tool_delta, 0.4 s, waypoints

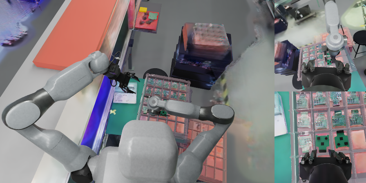R 141 1169 464, 6 98 20, 96 0 -27, 43. L 11 803 481, 65 76 2, -31 29 -90, 73. Camera 1244, 1 87 49, 100 -2 0

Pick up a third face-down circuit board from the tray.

R496501517500500501457 L500500500500500500501
